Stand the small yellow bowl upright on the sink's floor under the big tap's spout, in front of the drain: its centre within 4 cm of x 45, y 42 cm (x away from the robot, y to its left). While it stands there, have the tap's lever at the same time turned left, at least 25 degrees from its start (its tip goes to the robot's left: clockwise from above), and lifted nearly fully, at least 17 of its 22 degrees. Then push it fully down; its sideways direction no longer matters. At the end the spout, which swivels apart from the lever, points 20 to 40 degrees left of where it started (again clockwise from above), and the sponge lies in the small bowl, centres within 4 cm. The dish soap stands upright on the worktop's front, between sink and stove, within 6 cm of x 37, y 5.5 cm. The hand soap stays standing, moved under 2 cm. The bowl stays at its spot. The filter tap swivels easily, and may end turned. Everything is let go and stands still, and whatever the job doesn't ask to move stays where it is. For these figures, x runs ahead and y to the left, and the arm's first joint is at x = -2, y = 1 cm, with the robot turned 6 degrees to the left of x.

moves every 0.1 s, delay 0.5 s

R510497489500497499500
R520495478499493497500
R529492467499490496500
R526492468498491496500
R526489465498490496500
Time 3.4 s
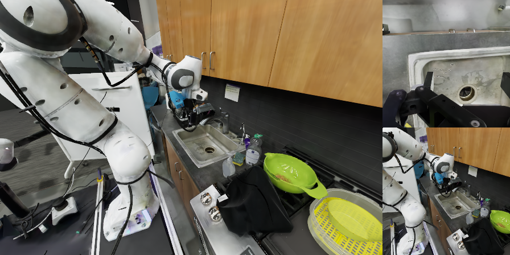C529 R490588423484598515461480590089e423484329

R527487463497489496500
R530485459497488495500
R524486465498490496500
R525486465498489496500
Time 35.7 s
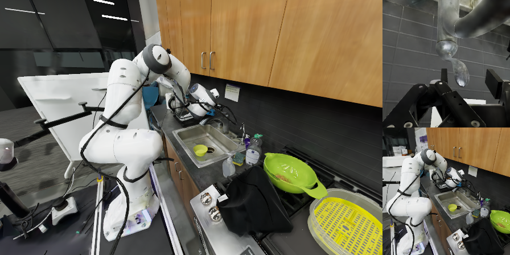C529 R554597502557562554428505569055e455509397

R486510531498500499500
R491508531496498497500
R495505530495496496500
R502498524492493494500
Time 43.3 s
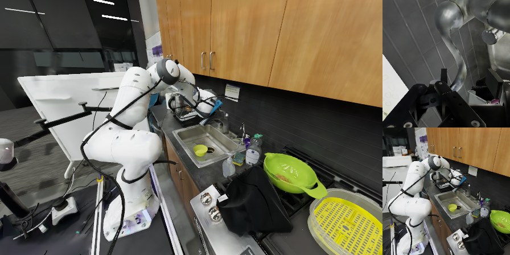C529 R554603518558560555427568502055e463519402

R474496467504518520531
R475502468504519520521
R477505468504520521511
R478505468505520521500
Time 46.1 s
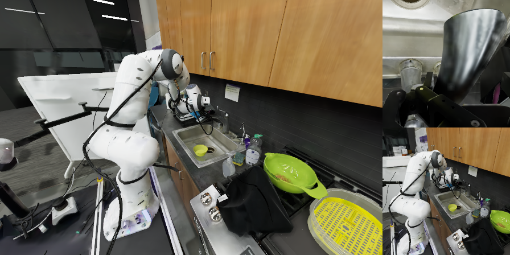C529 R526618508530585543442480579089e465507392

R504494524502504504500
R505494520502503503500
R505494517502502502500
R505494514502502502500
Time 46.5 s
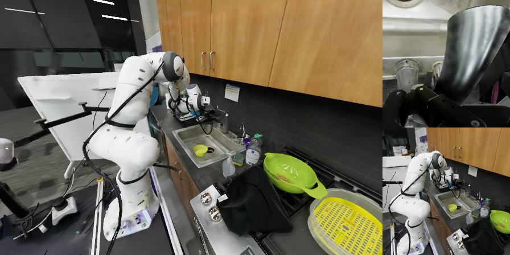C529 R526618511530585543445479580089e465509393

R505494513501502502500
R505494513501502502500
R505494513
R504494512
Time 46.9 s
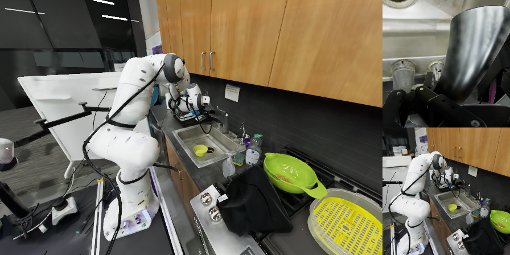C529 R526618514530585543447477581089e465510395

R504494509
R504495505
R504495502
R503496500
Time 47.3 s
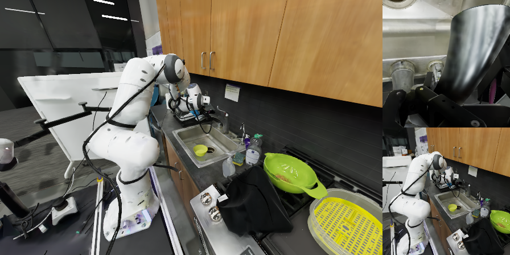C529 R526618515529585543448476582089e466511395

R501497499
R500499498
R499500498
R498500498
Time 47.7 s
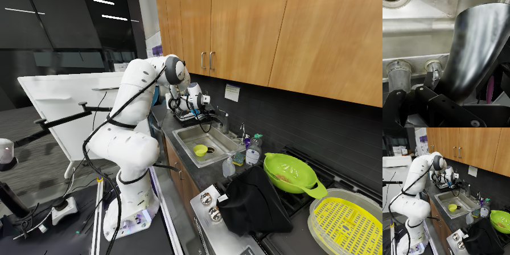C529 R527617518529585544449475583089e466512396

R498500498
R495484487
R491468475
R488456459500502500500
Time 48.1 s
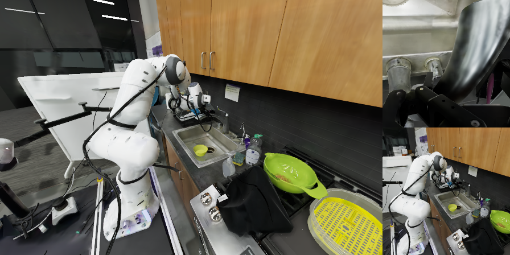C529 R528616518529585544449475582089e466512396

R485449445499503500500
R485458435498506499500
R488474427495508499500
R489487425494510499500
R489497437495509500500
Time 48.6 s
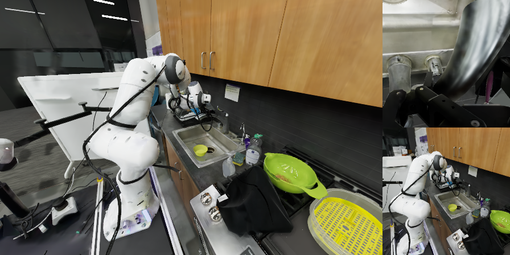C529 R528613517529585544448475582089e466510394

R490498439495510501500
R492497439495511500500
R494495435495512500500
R493496444496511500500
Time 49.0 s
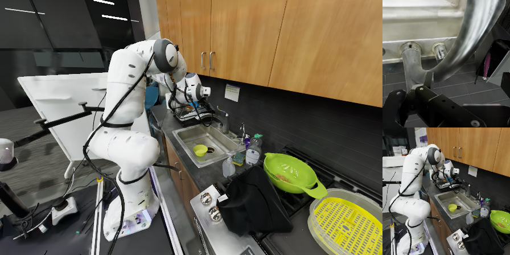C529 R528598506533584544450476583089e461499384

R494495442496511500500
R495495441496512500500
R497495437496513499500
R496496446497511500500
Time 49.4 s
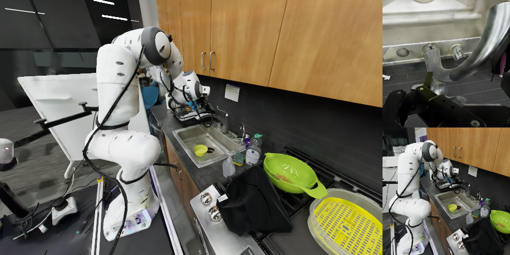C529 R527595493537584539455480587089e456493376

R498497445498511500500
R501498444498511500500
R505498440497512499500
R503500449498510499500
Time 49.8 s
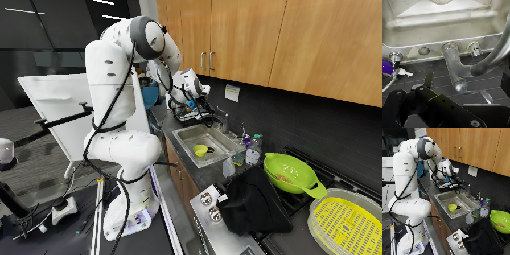C529 R529592481542585532463484591089e454489367

R506500449498510499500
R510501448498511499500
R515502445497512499500
R511503453498510499500
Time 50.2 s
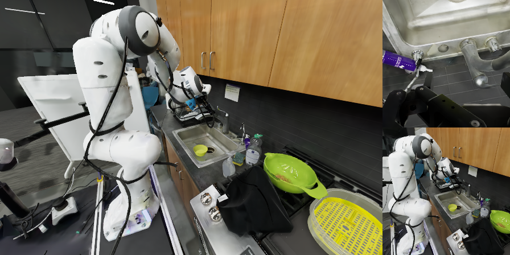C529 R531590468545585527470486595089e453486359

R513503454498510498500
R516505454498511498500
R521505452498511498500
R516506459499510499500
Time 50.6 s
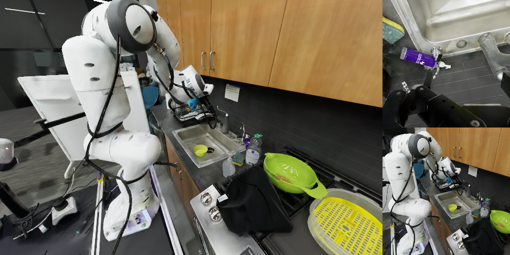C529 R536588457549585520478489597089e452484353

R519506460499510499500
R520507459498510498500
R525508457498510498500
R520507464498509498500
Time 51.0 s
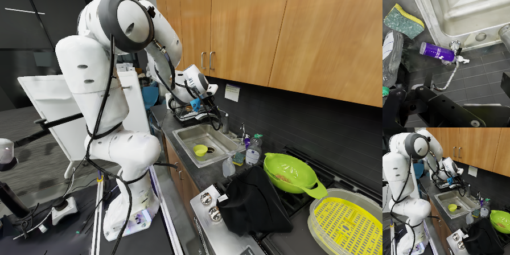C529 R543587446552584514485492599089e452483349

R522508464498509498500
R524509464498509498500
R529510462498510497500
R525509468498509497500
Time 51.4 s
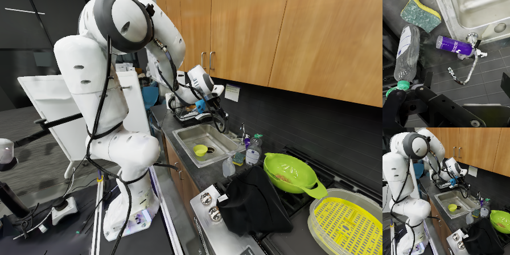C529 R551587436553584509493494600089e452483347

R527510470498509497500
R530511471498509497500
R533512469498510497500
R530511473498509497500
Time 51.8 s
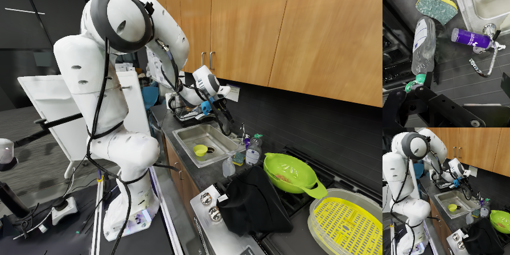C529 R559588427555584504499496600089e453483346

R527516480498507497500
R522519487499505497500
R519522491500504497500
R517522493500503498500
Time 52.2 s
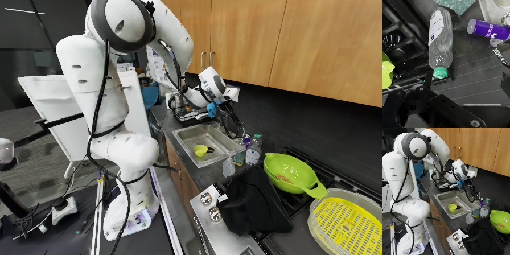C529 R567589418556583498506498600089e455484347

R515520494501503498500
R513516495501503498500
R511514496501503498500
R510513496501502498500
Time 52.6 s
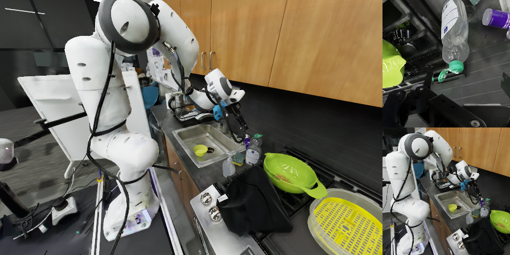C529 R574591412556582493511501599089e458485350

R509513496501502498500
R509514495502502498500
R507512495502502498500
R505510496501502499500
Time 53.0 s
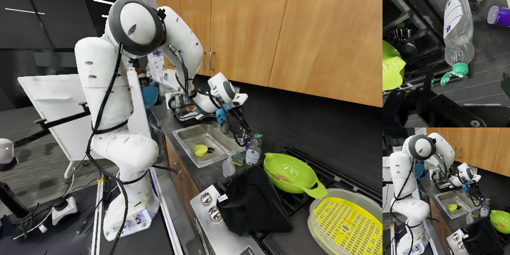C529 R578595410557582492512501599089e460486354

R503508497501502499500
R501507498501502499500
R501507497502502499500
R500507497
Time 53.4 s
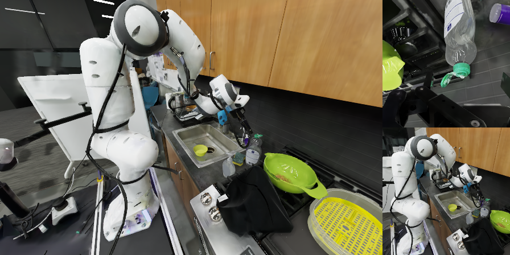C529 R580597410557582492512501599089e462487356

R500506497
R499505498
R498503499
R497501499
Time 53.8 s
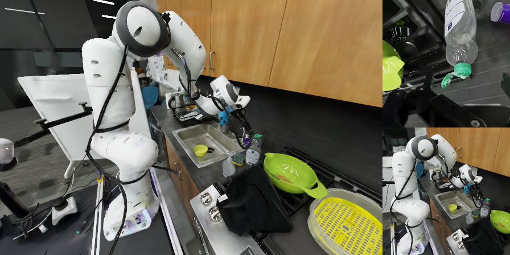C529 R581597410557582491513502599089e463487357

R497500499
R497500499
R497499500
R497499500
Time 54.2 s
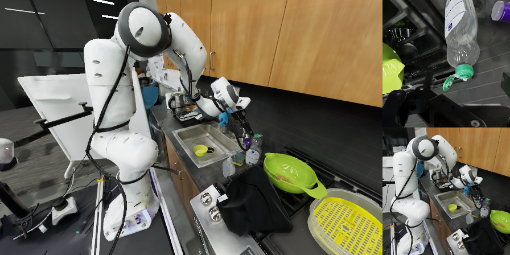C529 R582599409558581492514500599089e463488358

R498498500
R498498500
R498498499
R498498499
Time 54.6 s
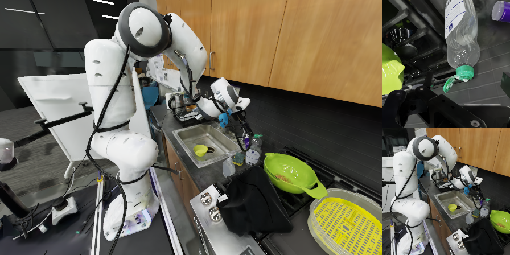C529 R582599409558581492514500599089e463488358

R499498499
R499499499
hold
hold
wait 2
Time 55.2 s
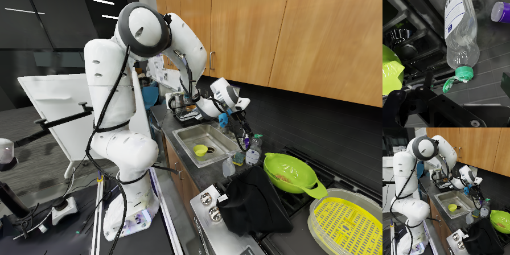C529 R581599409558581492514500599089e463488358

hold
R507513501
R514526502
R518532503
R522535503
R527534503
R529529504
R529526504
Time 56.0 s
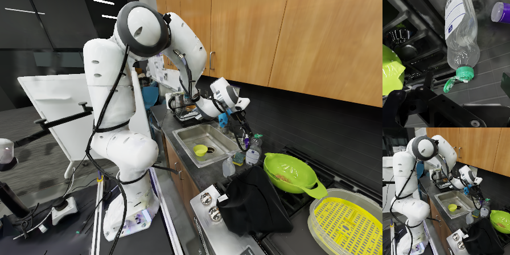C529 R581600409558581492514500599089e463488358

R526522504
R523519505
R519514505500501499460
R516509506501501499460
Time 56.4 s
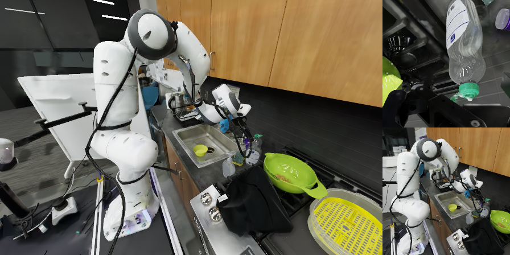C529 R583608408557582492514500599089e467491363

R513507506501501499460
R512506506501501499460
R511506505501501499460
R511506504501501499460
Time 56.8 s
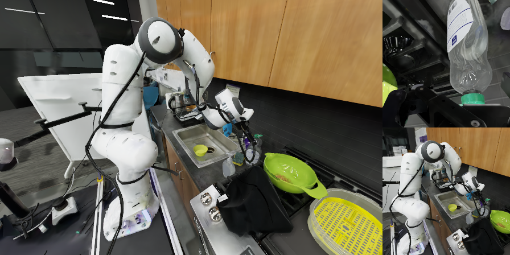C529 R587613407557582492513501599087e471494368

R509506503501501500460
R506507501500501500460
R502508500500501501460
R499508500500501501460
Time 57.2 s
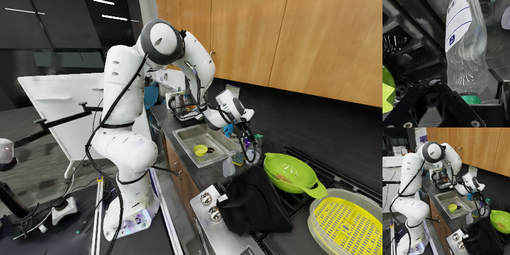C529 R588614408558581491513501599050e472495369

R498509500
R497509499
R496509499
R496509499
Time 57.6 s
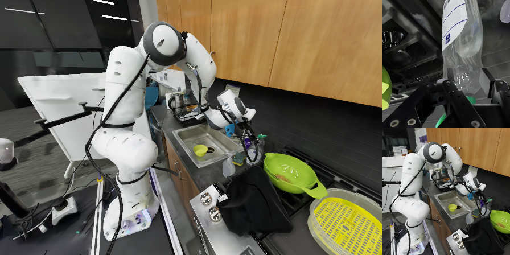C529 R591613409559580492514500599040e473496370

R495496499
R495484499
R486468500
R476452501
R476457500498499502465
R476467498498498502475
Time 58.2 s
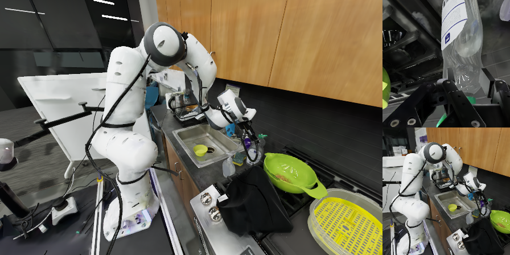C529 R592613409559580492514500599040e473496370

R478482495498498503484
R500500500500500500491
R500500500
hold
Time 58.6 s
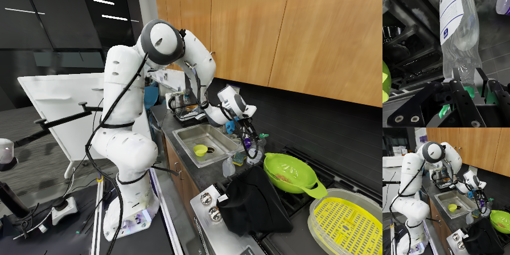C529 R592607410560580492516498599021e471494369

R500497501
R500496501
R500495501
R500495501
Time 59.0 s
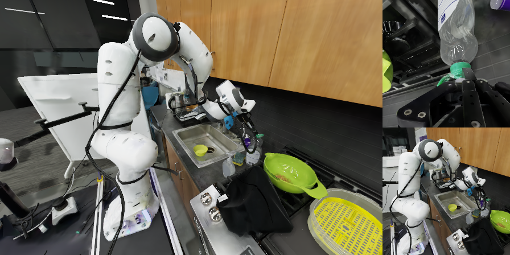C529 R590602411560580492516498599000e468492365

R496493501
R492492500500499501500
R488491500
R484490499
R480489498499499502500
R476489496498499503500
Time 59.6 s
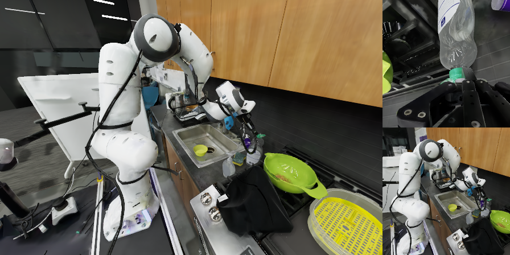C529 R591603411560580492516498599000e469492366

R474490494498499503540
R474490493498499503540
R477491493498499503540
R478492492497499502540
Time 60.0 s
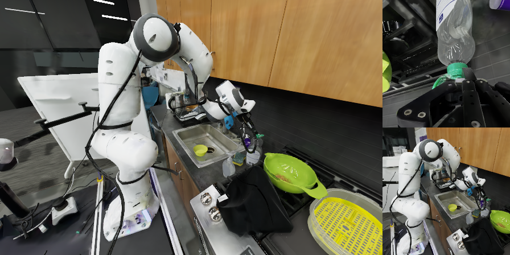C529 R590602412560579493515497599000e468492365

R478492492497499502540
R479493493497499502540
R479492492497498501540
R479491492497498501538
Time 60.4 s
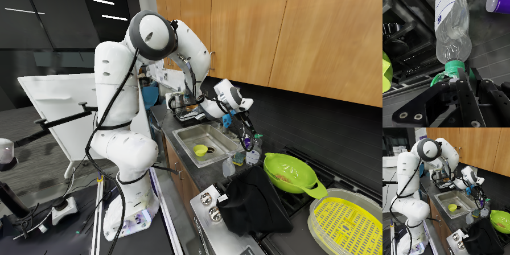C529 R588600413560580493515497599018e466490363

R480492492497499501528
R482493492498499501519
R484494492498500501509
R486494492
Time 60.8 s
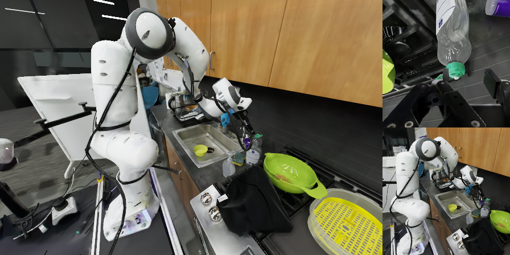C529 R585599413559580493516497599056e465489362

R487495493
R488495493
R489495495
R492496496
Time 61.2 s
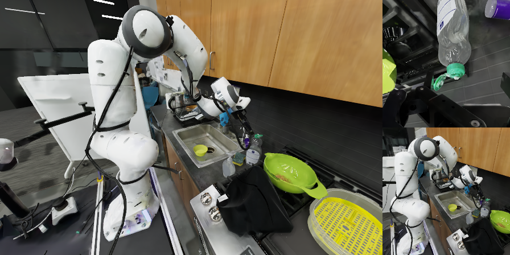C529 R583599412559581493515498599089e464488360

R495498498
R498499499
hold
R502502501
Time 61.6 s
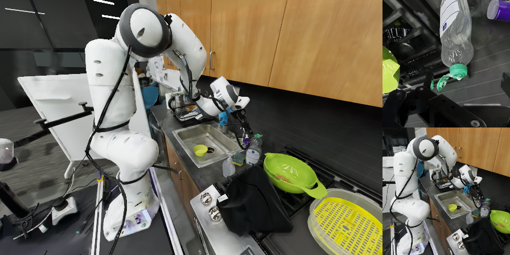C529 R582598411558581492515499599089e463488359

R502502501
R502502501
R510514500
R518527499
